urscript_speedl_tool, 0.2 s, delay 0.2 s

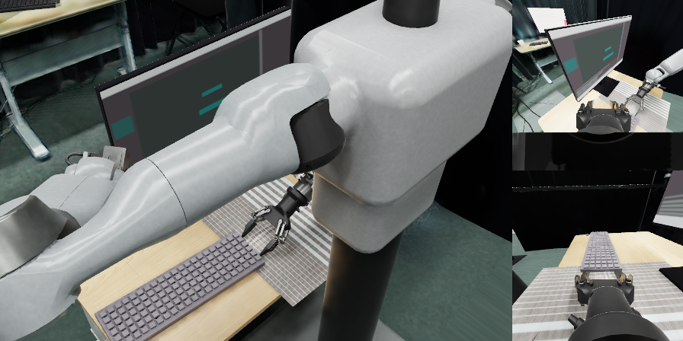R -21 1034 845, -69 48 -54, -62 1 79, 81. L -230 755 786, 13 67 73, 98 0 -17, 53. Camera 1044, -1 67 74, 100 1 0

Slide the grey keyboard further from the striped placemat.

speedl(in_tool([-0.032, -0.003, -0.032, 0.01, -0.06, 0.02]), a=5) # right
rq_move(25) # right
speedl(in_tool([-0.031, 0.008, 0.004, 0.02, -0.02, -0.03]), a=5) # left
rq_move(100) # left
